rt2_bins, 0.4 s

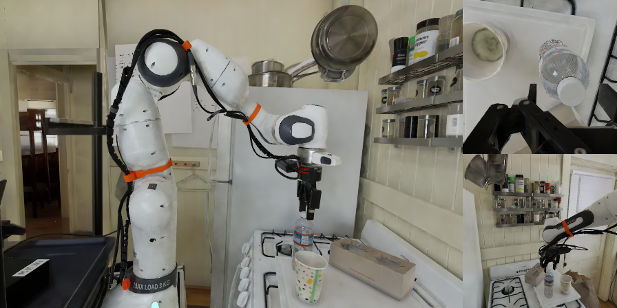R 466 31 237, 0 0 -100, 19 98 0, 66. Camera 57 -621 488, 22 97 -9, 97 -22 5

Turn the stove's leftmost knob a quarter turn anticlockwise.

0 126 128 140 128 125 127 64
